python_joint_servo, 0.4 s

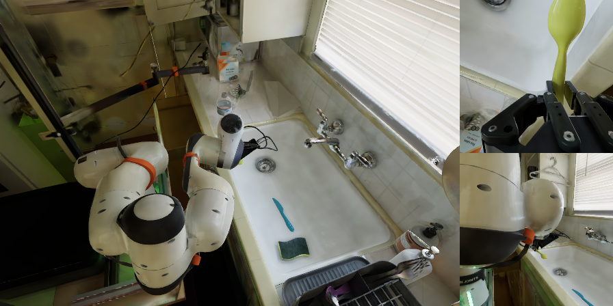R joints -88 73 82 -157 -82 140 -49, 371 210 233, 10 53 -84, -92 -27 -28, 17. Camera 179 -520 1008, 18 65 -74, 96 -27 0
arm.servo_j([-1.540, 1.283, 1.432, -2.736, -1.434, 2.451, -0.847])
arm.gripper.move(0.017)

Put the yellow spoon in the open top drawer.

arm.servo_j([-1.222, 1.273, 1.536, -2.755, -1.634, 2.461, -0.301])
arm.gripper.move(0.000)
